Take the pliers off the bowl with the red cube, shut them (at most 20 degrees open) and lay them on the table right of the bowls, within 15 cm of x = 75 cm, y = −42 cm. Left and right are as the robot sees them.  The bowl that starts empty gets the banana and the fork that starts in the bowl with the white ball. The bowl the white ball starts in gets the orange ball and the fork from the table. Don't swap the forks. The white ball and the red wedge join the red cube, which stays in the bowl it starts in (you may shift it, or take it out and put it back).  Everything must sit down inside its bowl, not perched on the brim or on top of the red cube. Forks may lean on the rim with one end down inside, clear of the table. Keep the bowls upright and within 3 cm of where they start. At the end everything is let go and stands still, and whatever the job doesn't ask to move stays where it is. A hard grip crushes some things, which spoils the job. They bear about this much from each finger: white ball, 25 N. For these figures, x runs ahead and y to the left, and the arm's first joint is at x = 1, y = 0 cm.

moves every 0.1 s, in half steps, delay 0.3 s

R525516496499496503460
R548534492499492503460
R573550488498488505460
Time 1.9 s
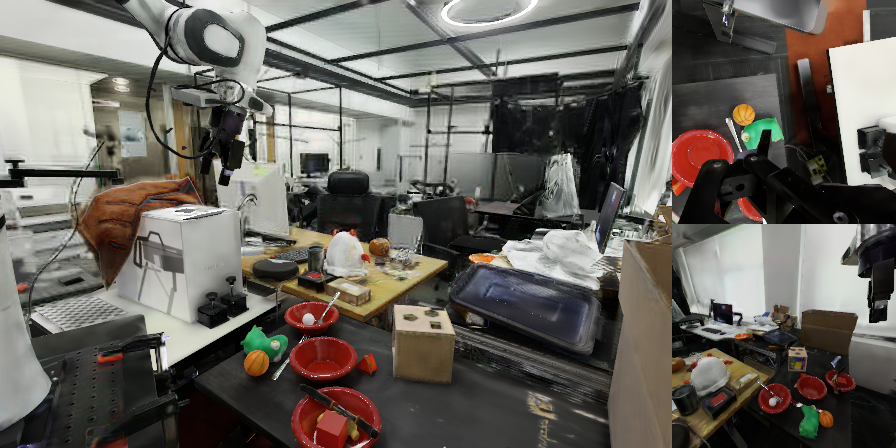C512 R429518435470596499429479568089e383419342

R568542490497490504460
R572546490497488504466
R576548488499486503476
R583554485499484503485
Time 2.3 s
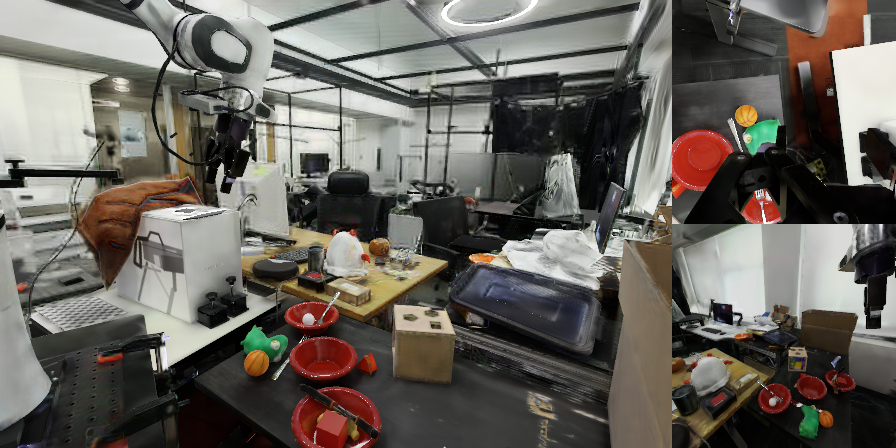C512 R434523433468595498428477566057e386419345

R568542486499488503494
R569546485499488503500
R574548485499486503500
R582554483499484503500
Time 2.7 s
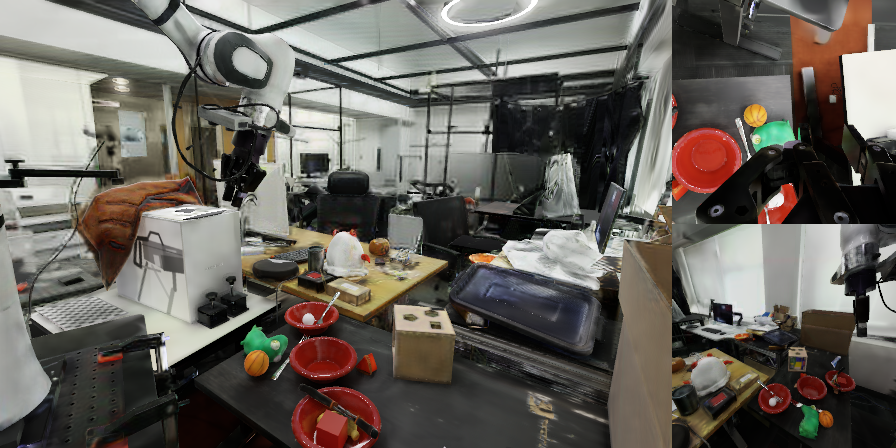C512 R442530431466594496426476562033e392419350

R568544486498488501500
R572548486498488501500
R576550484498486501500
R583556480499484503500
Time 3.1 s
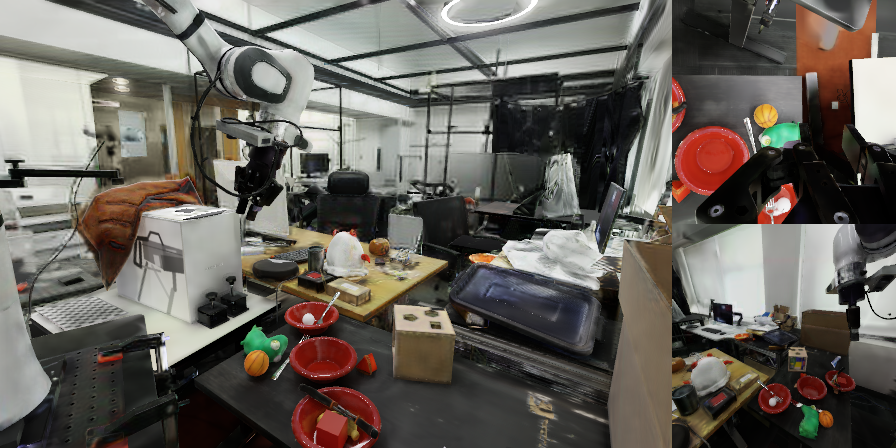C512 R450536428463593493423474559033e399421355

R569544485499488503500
R571548484499488503500
R576552484497486504500
R583556480497484504500
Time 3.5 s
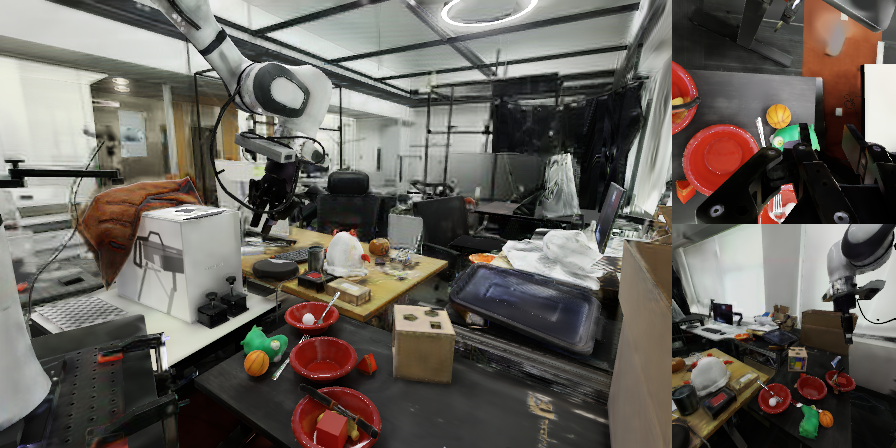C512 R459543425462592491421473555033e406423360

R568546483498486501500
R570548482497486504500
R574550480497486504500
R582556478497484504500
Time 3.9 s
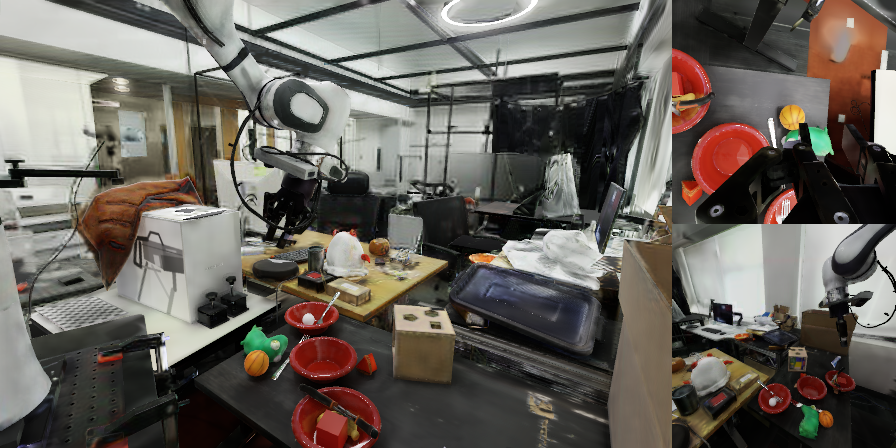C512 R467551422460591488419471551033e413427364

R567544482497488504500
R569548481498486505500
R573550479498486505500
R580554475497484506500
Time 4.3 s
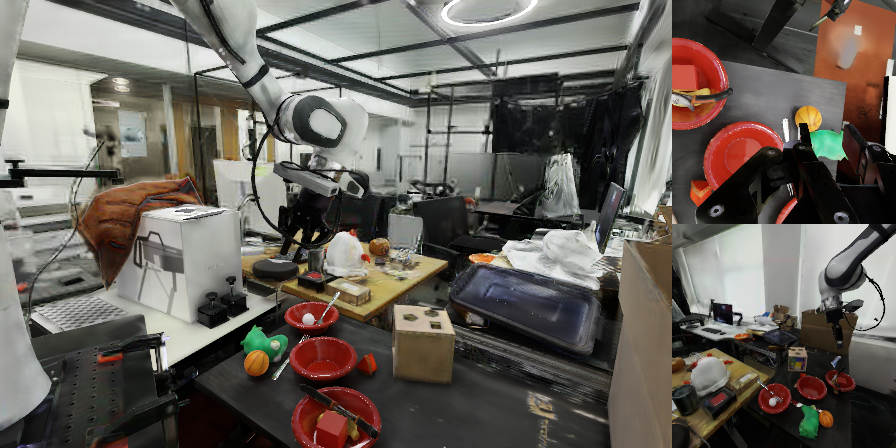C512 R477559419459590485417470547033e422433369

R563542477497486506500
R565544476495486507500
R566546475495484507500
R576550472495484507500
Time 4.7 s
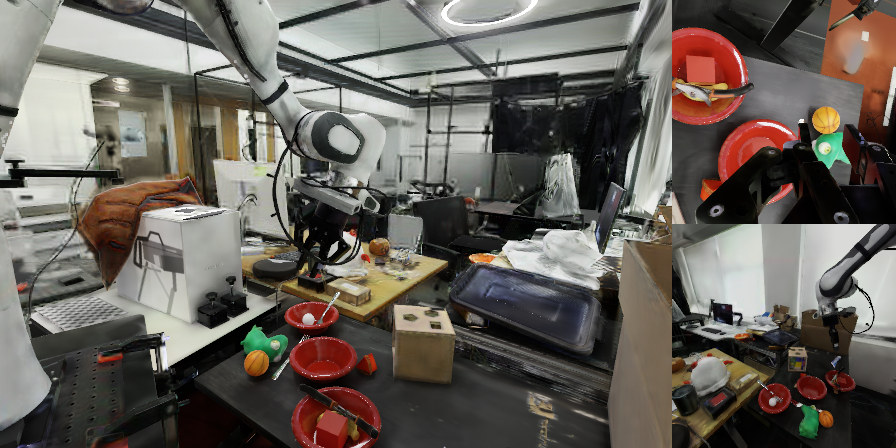C512 R485565416459590484415469543033e428438372

R561540478497486506500
R565544476495486507500
R568548474496486509500
R576552472496484509500
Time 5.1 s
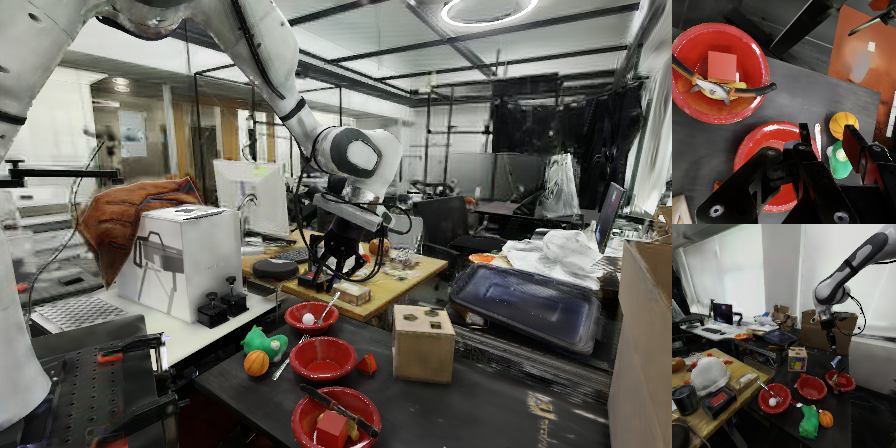C512 R493572413458589480414468539033e435445375

R563542477497488506500
R566546475495486507500
R569548476495486507500
R579554473496484509500
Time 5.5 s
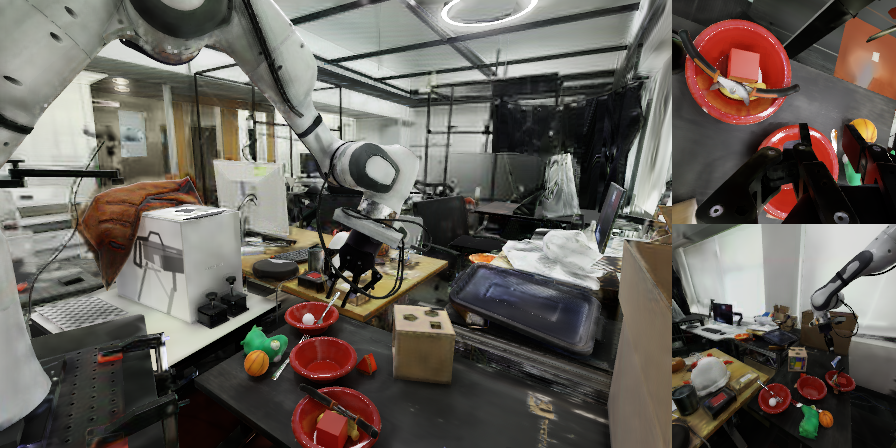C512 R503580410457587477412466534033e443455377

R564544479497488506500
R567548477497486506500
R571550475496486509500
R574550473496484509500
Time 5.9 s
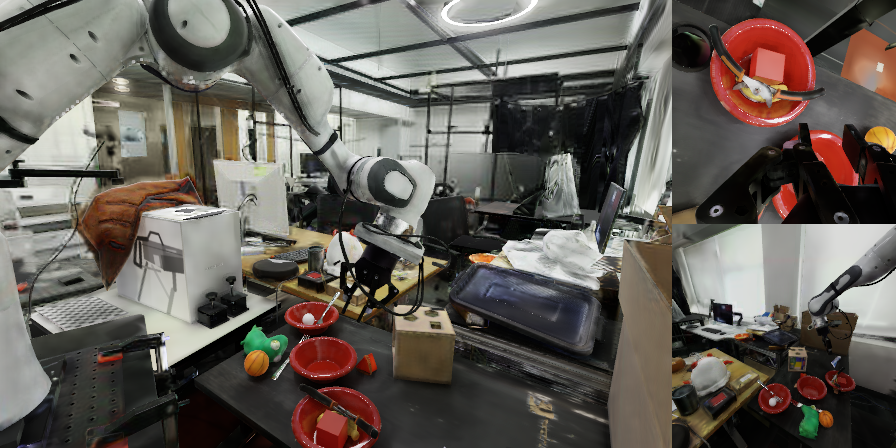C512 R510586407456586475412464530033e448464378

R564544479497486506500
R557546478497488506500
R549540480496490505500
R544534481496490505500
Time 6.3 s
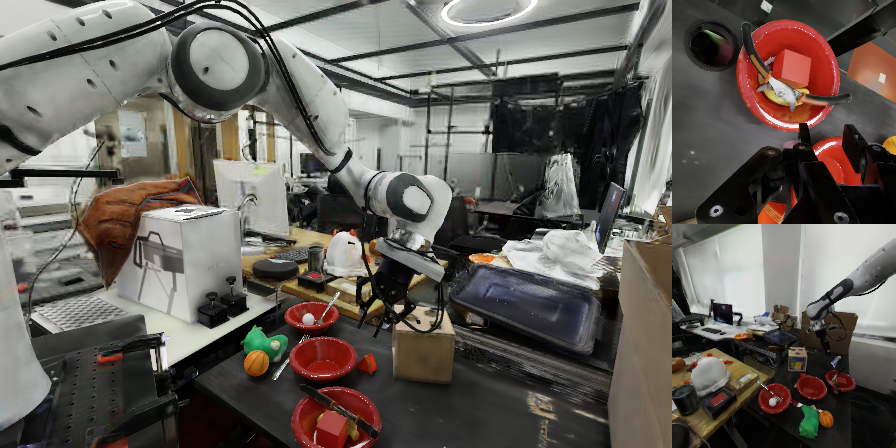C512 R518593404455585472411462526033e453476378

R539530483497490504500
R534524484497490504500
R528520485497492504500
R526516486497492504500
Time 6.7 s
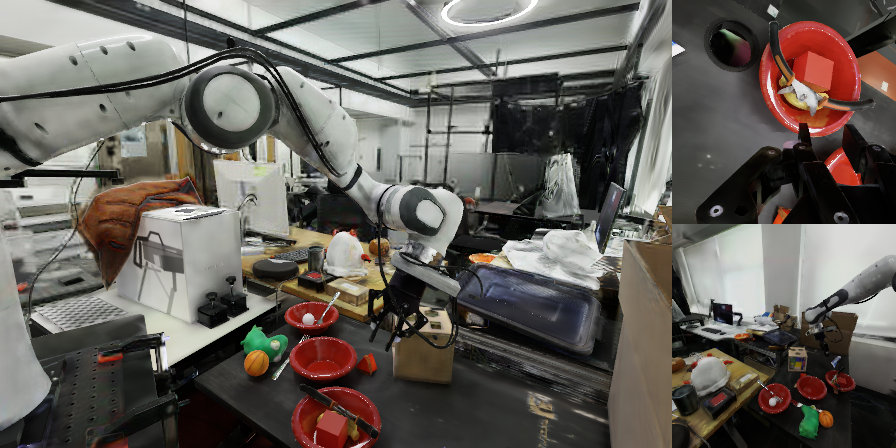C512 R524599402454583469411460523033e457488378

R525514487498494501500
R524514485498494501500e503570494
R521514484498494501500
R516510487499494503500
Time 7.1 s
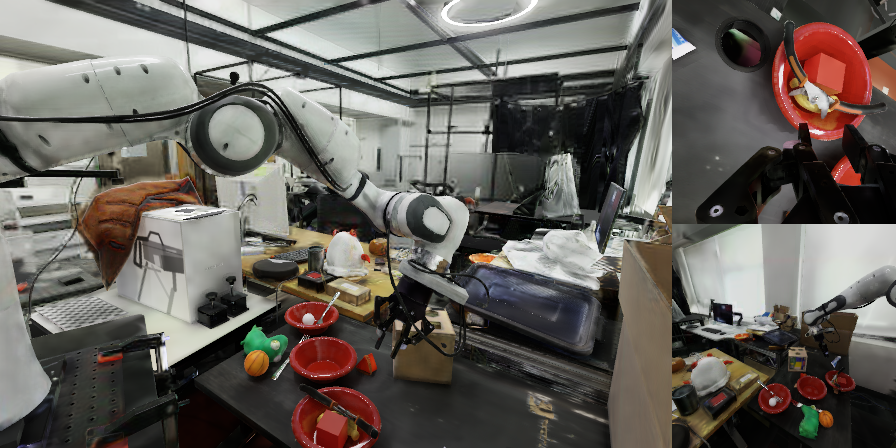C512 R527602401454583468411459521033e458497377

R511506492e501550493
R508504493
R505500493
R503498494
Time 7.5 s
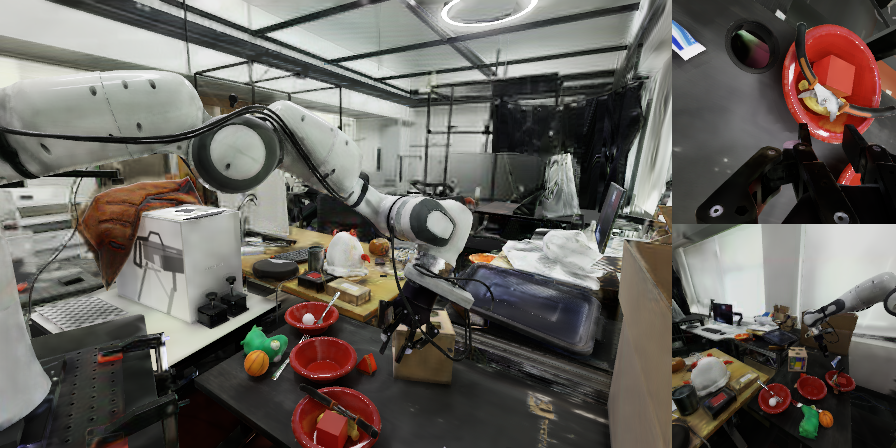C512 R529604400454583467411459520033e458503377

R502496492
R502498492
R503500494
R502502495
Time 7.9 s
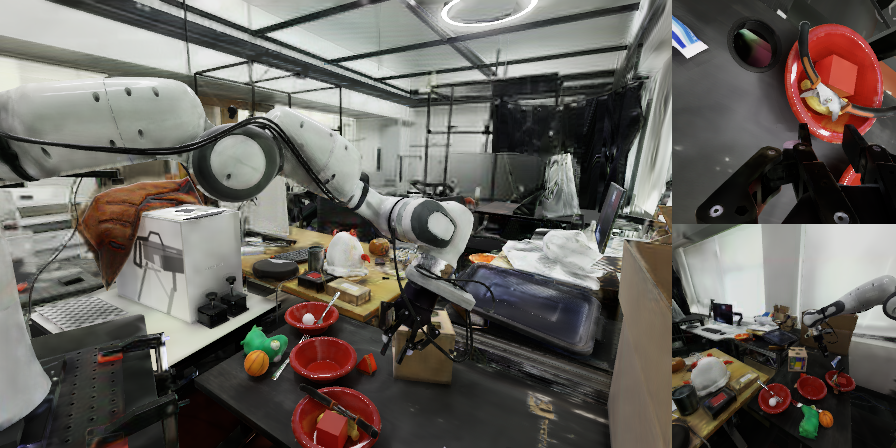C512 R529604400454583467411459520033e458506377

hold
hold
hold
hold
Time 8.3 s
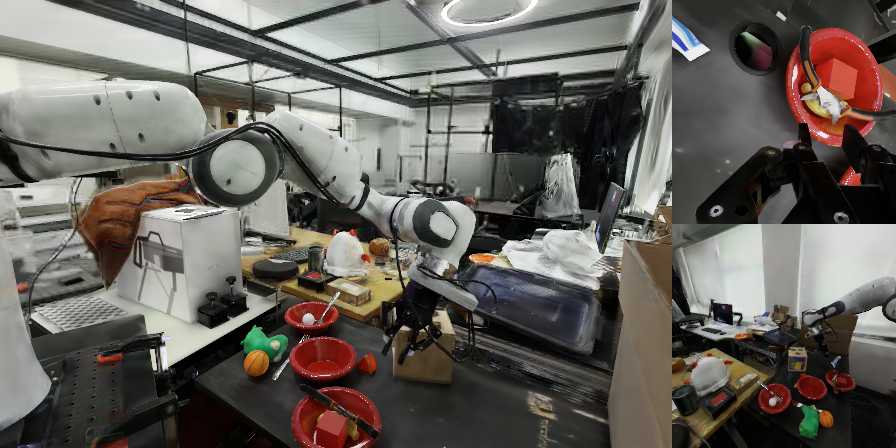C512 R530604399454582466411458519033e458507376

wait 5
R486512478491496500500
R475526454485492501500
R470532448485492501500
R466536434480490502500
R467534422478488501500
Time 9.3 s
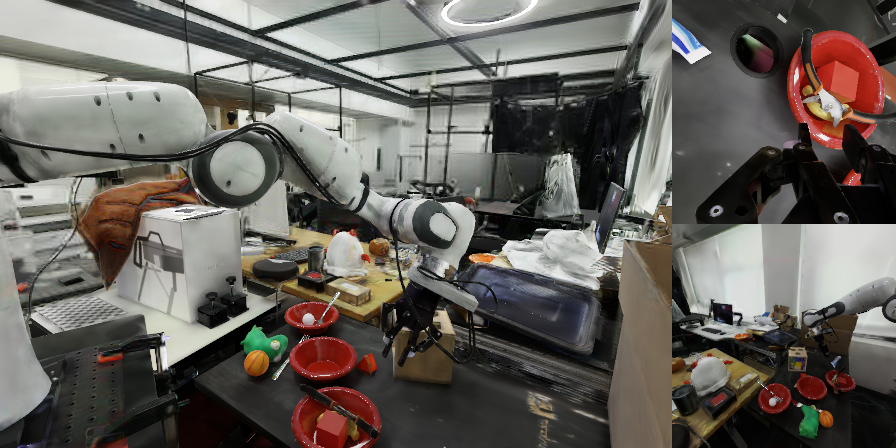C512 R529605397454582465411458519033e458507376

R476520435481490499500
R476520431481488499500
R478522426478488498500
R474530428483490498500
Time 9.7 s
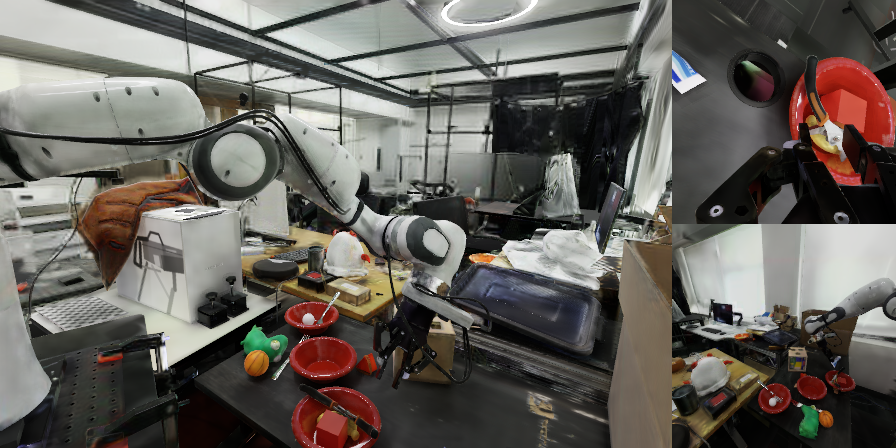C512 R525612389455577455411458518033e458505377

R469540435490494499500
R469540447
R470534453
R474524462
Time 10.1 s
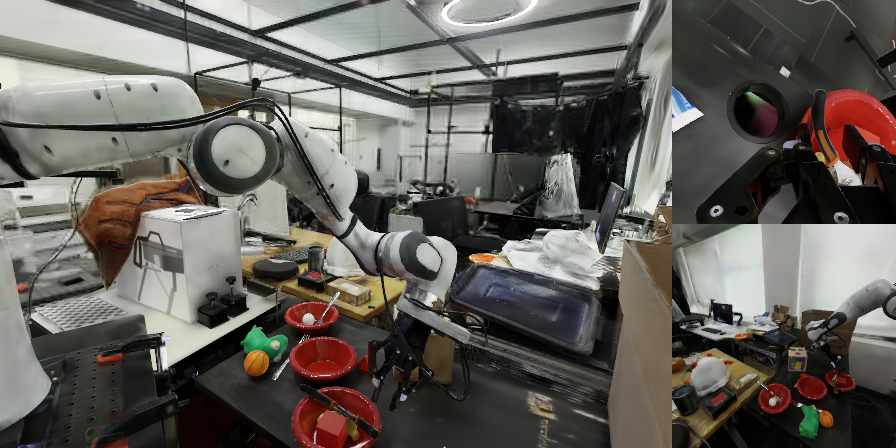C512 R522617379457572446410459517033e458504378

R477516469
R484504479
R490496485
R494490489
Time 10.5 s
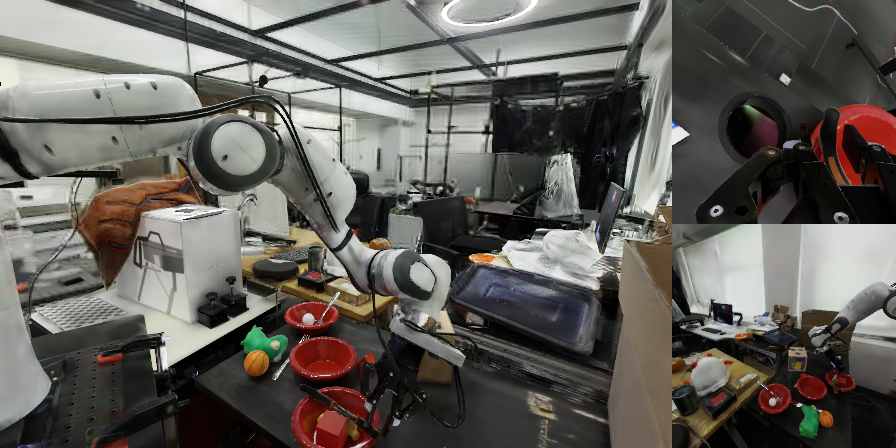C512 R519624373457571444410459517033e458503378

R498490492
R498492492
R498494492
R493494492498502496467
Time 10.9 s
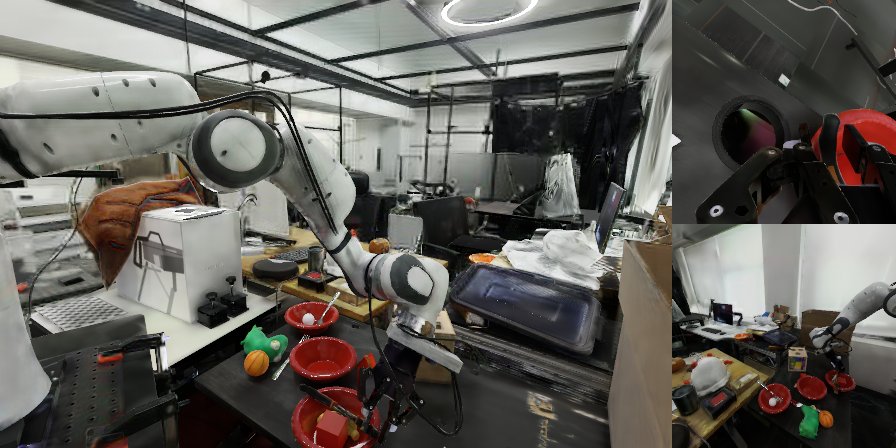C512 R517625372457571444410459517033e458502378

R489496492499502498467
R488500495497502499470
R489504497497502499480
R495504498498500501486
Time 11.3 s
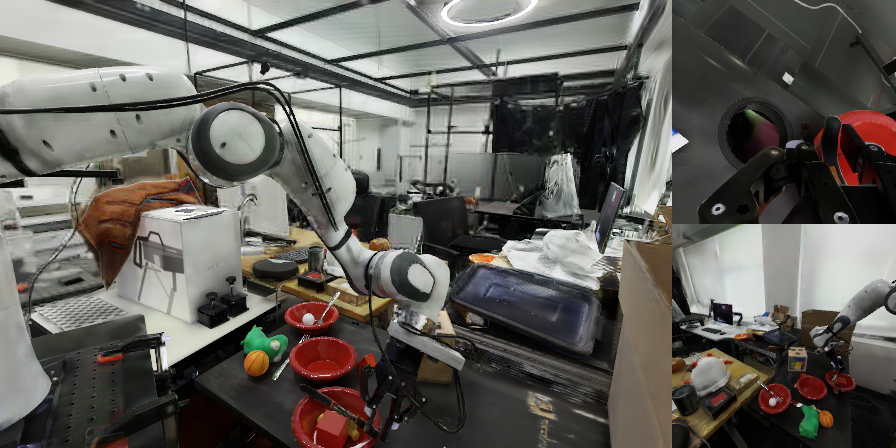C512 R518624371458572445410460516020e458499378

R497504499498500501486
R498504501500500500486
R500504500
R500504500
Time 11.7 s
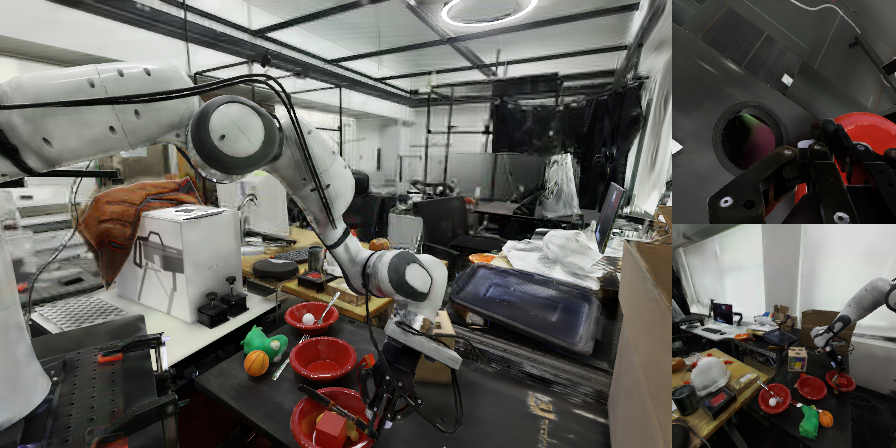C512 R517624371458572444410461517013e457497379

R501504502
R501504502
R490476499
R480448497
R477422496499506498490
R478400498498512496490
R479400500495526491490
R475408500493538488490
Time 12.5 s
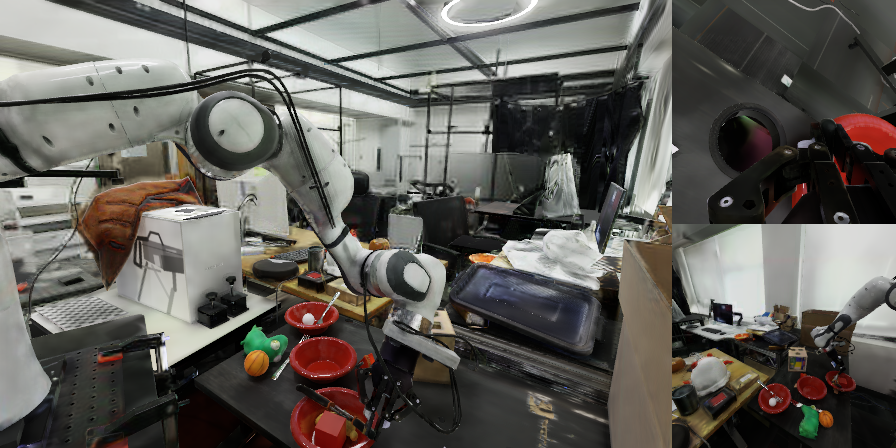C512 R516622370458572444410461518013e457495379

R466420500493548488490
R462426500492552489490
R460428501492554489490
R462428505491554487490
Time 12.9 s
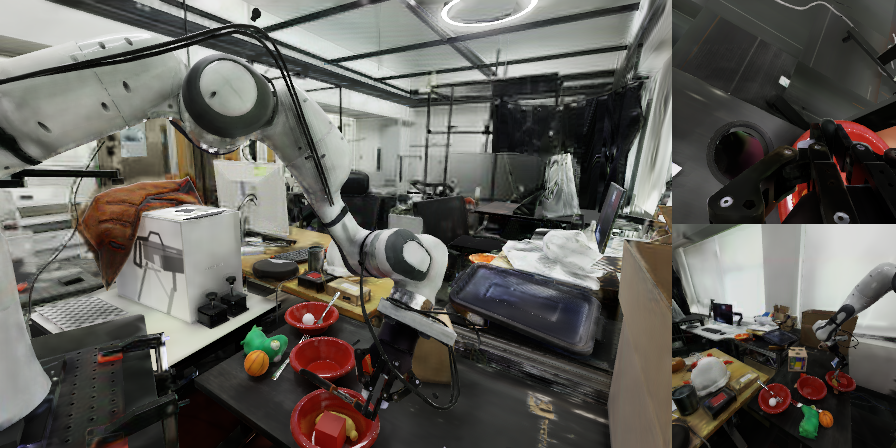C512 R514611370457573447410468529013e456484379

R476428511491554487490
R491426516491554487490
R497440515493540492490
R499454514499524498490
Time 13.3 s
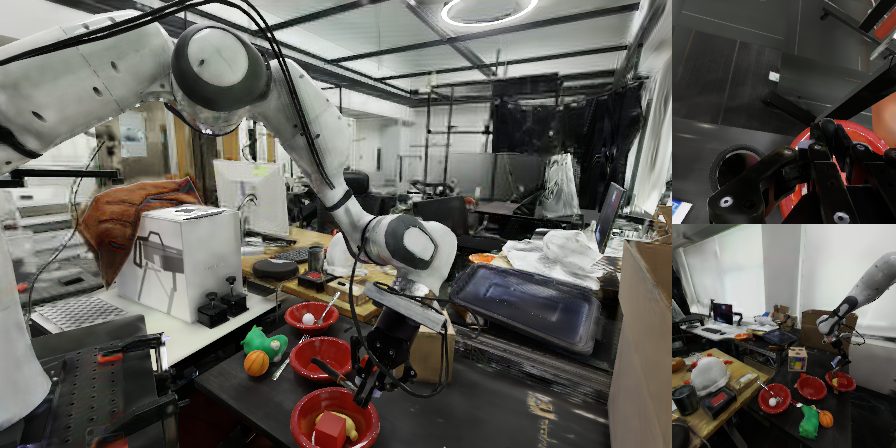C512 R511604369450574455418478553013e454477377

R495470512501512502490
R492480511502508504490
R491482509503506505490
R492482511503504505490
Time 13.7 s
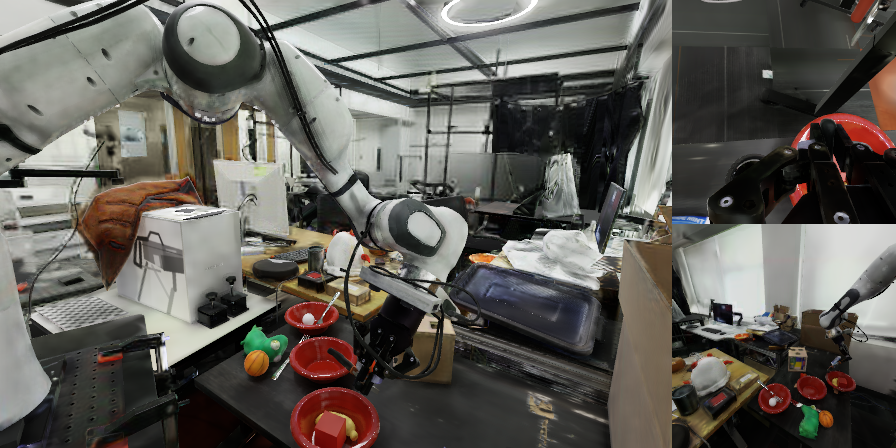C512 R511598370448576461428485567013e454473376

R498482508
R502484508
R506490506
R505496504
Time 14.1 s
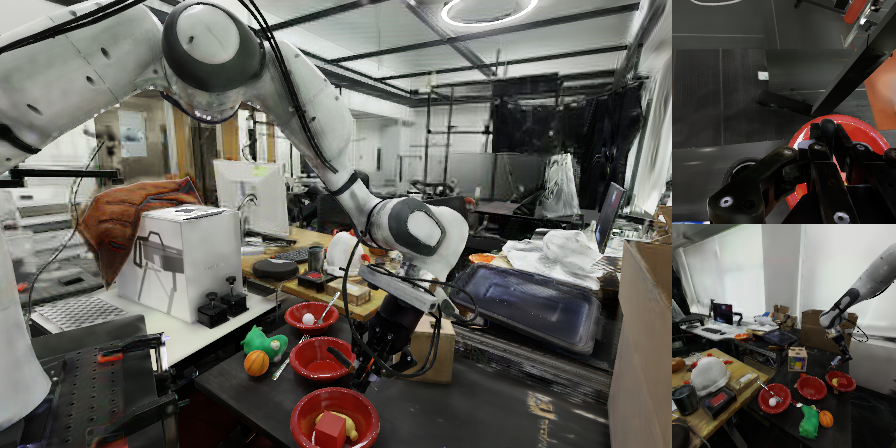C512 R510598370446575462429484569013e453472376

R505502502
R503504501
R502506499
R502506499
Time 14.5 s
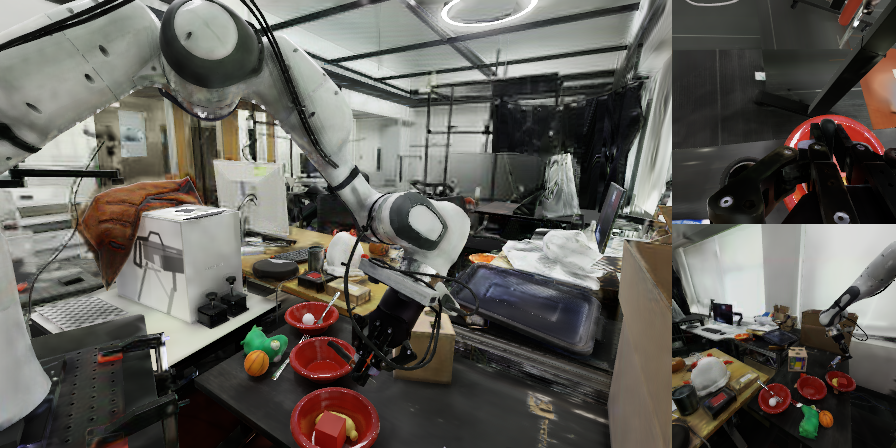C512 R510595371445575463430483569013e453471376

R502506499
R502506499
R502506499
R503506501
R503506501
R503504501
hold
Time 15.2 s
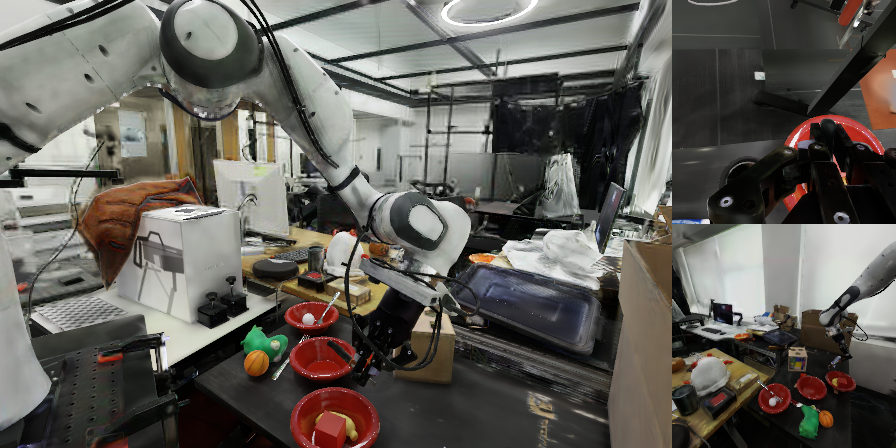C512 R510595371445575463430483569013e453471375

hold
hold
hold
hold
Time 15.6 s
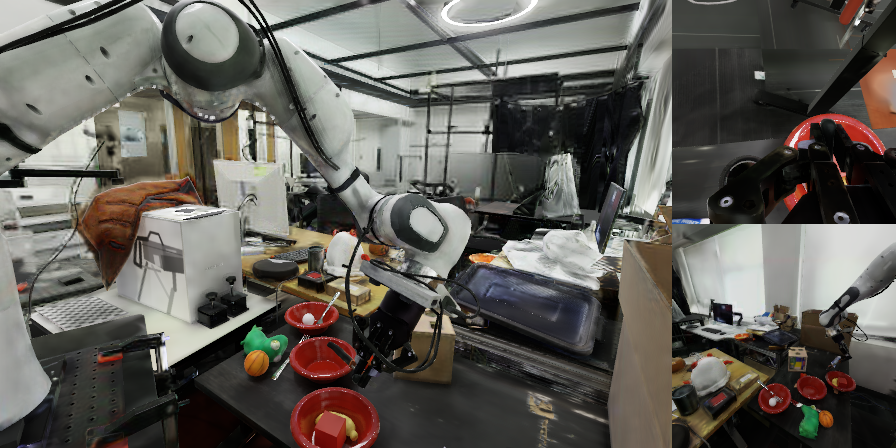C512 R510596371445575463430483569013e454472375

hold
R501482502497516495490
R505466504493532490490
R516448509490544485490
R527434512488552482490
R531434515487554480490
R532442517487556480490
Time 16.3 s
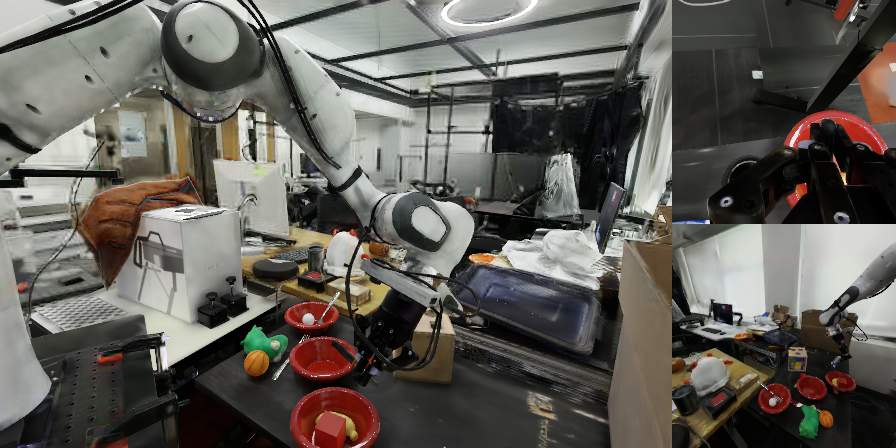C512 R511595372444575466434485574013e454472375

R533454519485556481490
R535466518485556481490
R536478519485556481490
R537486518483556482490
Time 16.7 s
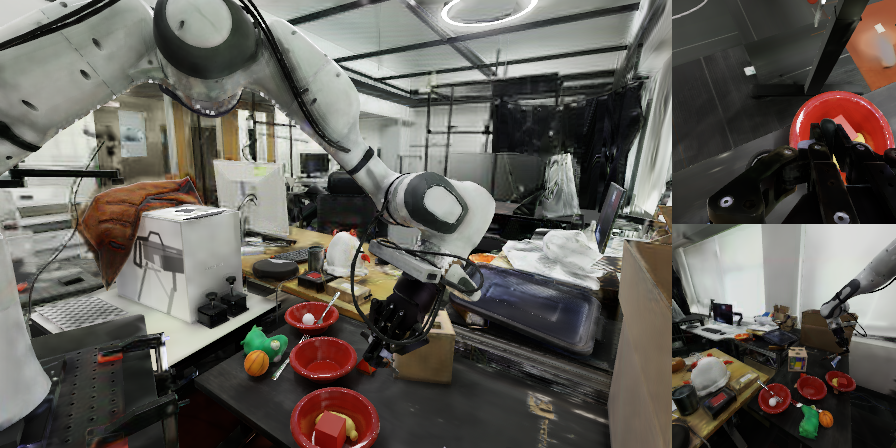C512 R516587374444579476454494588013e454470373

R537498518483556482490
R539510517483556482490
R544524517484556479490
R548538517484556479490
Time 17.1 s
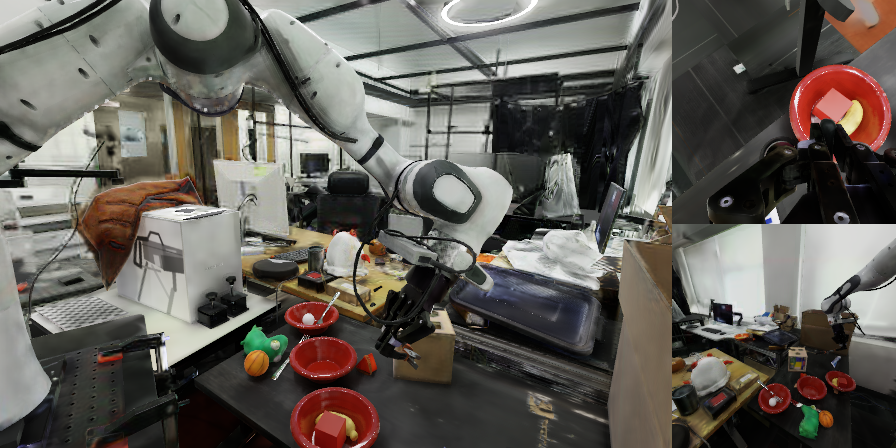C512 R521584377445583486478502598013e454469371

R553550517483556477490
R554558516483556477490
R557562517483556477490
R557562517481556478490
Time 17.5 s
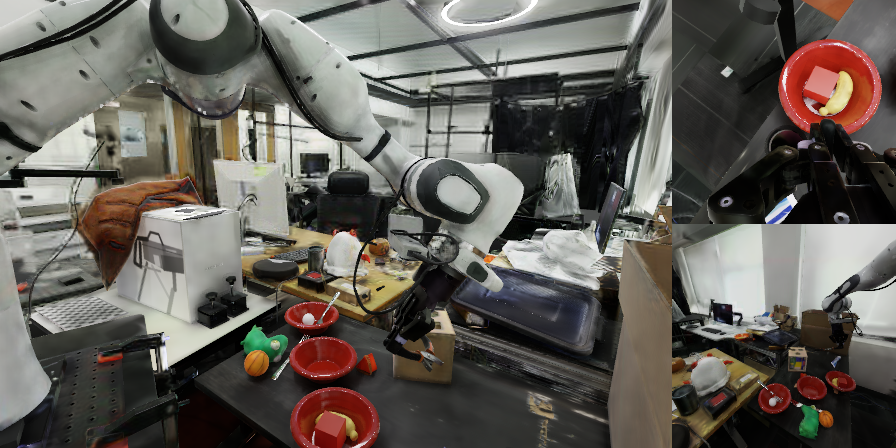C512 R525586380449586495505508600013e455470371

R557562517481556478490
R559560516481556478490
R559560516480556477490
R559558516480556477490
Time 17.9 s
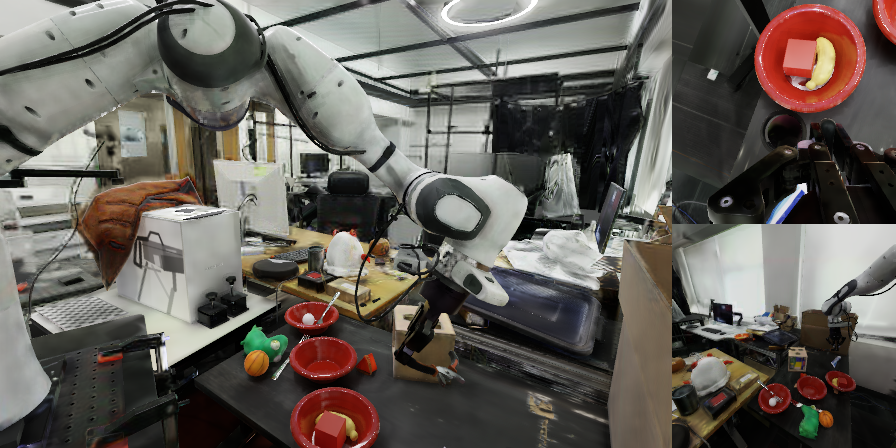C512 R531593383456590503531513594013e456474371

R559558516480556477490
R557558517480556477490
R557558517480556477490
R558558514480556477490
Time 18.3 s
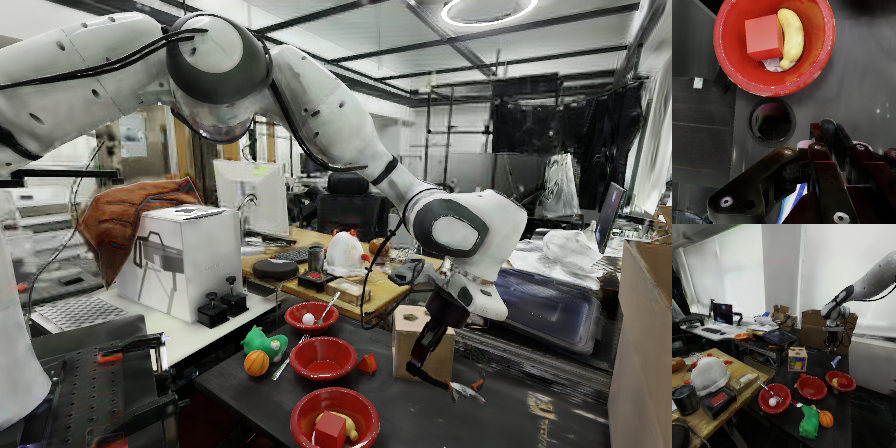C512 R539602386466594508559515580013e458480372

R558558514480554477490
R560556513480554477490
R560556513480556477490
R560556513480556477490
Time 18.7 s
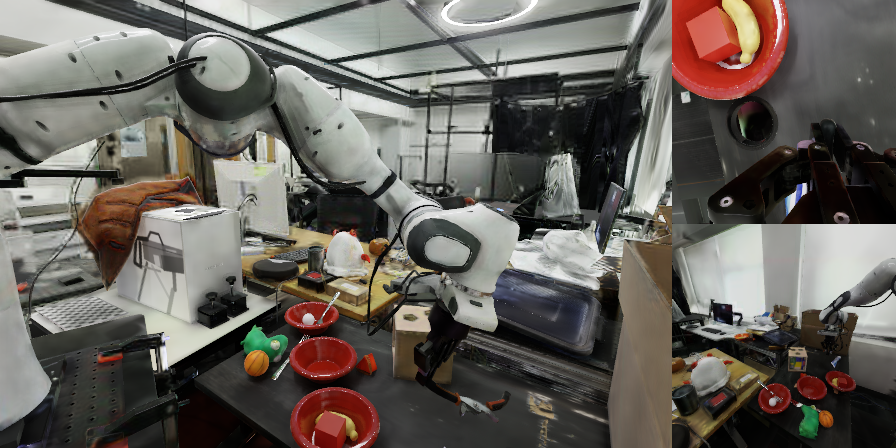C512 R544609389474596510576514563013e458485374

R560556513480556477490
R562556514480554477490
R562556514479554475490
R563556516479554475490
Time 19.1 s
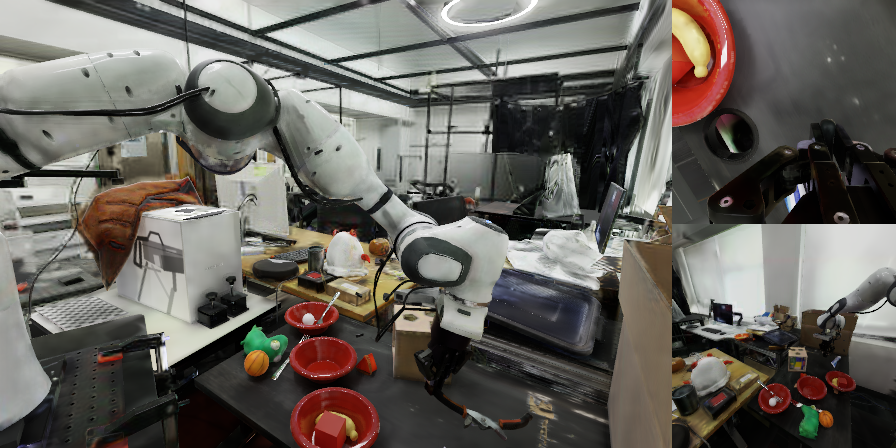C512 R550617392484598509591511540013e458492377

R551562511484540479490
R538562507489524483490
R530558500493512488490
R525548496494508489490
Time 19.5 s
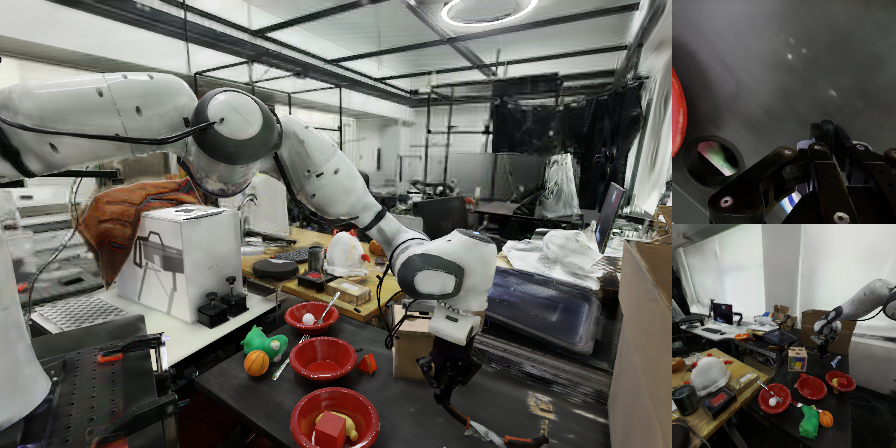C512 R556625394493600504599506515013e457501378

R524538494494506489490
R521530493497504490490
R519524494497504490490e502522487
R518520495497504490490
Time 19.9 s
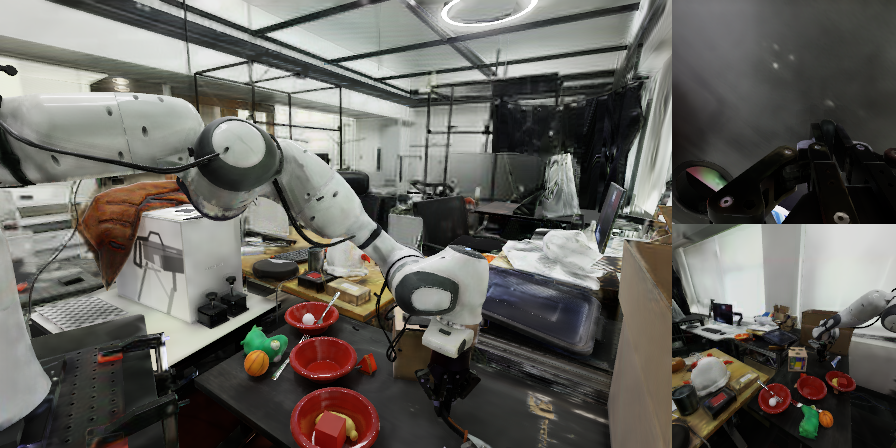C512 R557633395495600501600505509013e457510378

R518518495497504490490
R516518496495504491490
R515518494495504491490
R514514497495502491490
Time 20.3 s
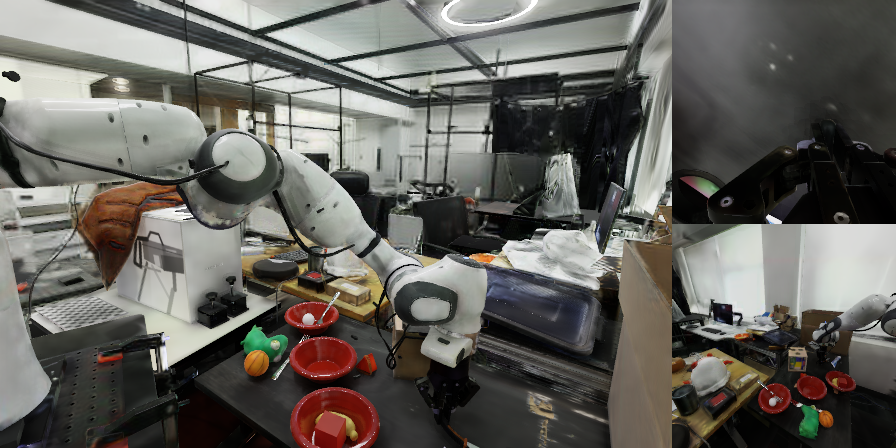C512 R557637395496600502600504508013e457513376

R516510496495502491490
R516506496496502493490
R515506494496502493490
R515504494496502493490
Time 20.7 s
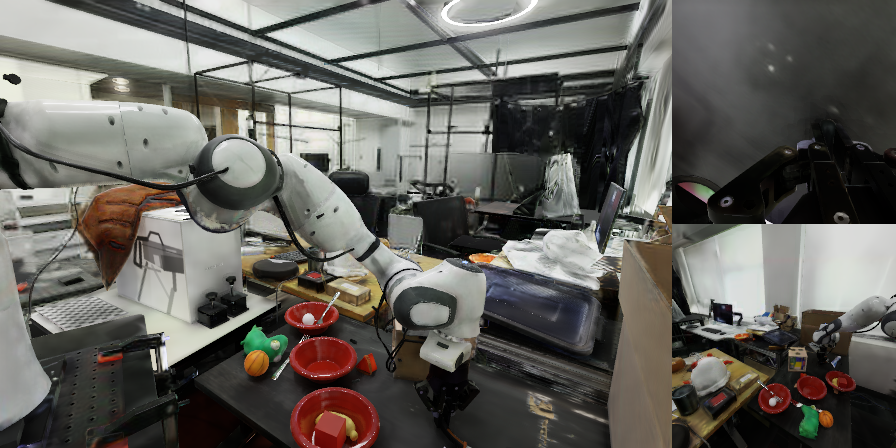C512 R557639395496600502600504507013e457515376

R513504495496502493490
R511504496496502493490
R508502498
R504500500
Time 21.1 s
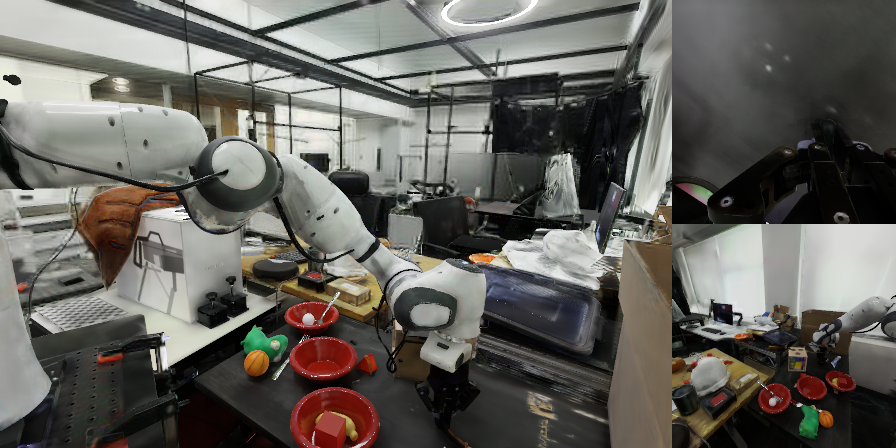C512 R558639395497600501600503507013e457515376

hold
hold
hold
hold
